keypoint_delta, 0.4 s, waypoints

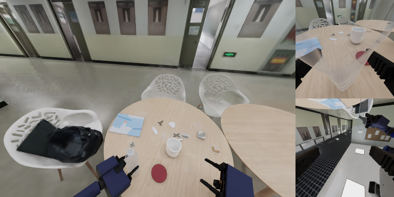R 243 495 148, -82 -9 57, -57 0 -82, 82. L -85 578 213, 68 33 65, 69 0 -72, 73. Base. Camera 725, 0 61 79, 100 0 0

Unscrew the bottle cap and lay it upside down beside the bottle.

R500500500 L500468501471499529528499470 B500500500
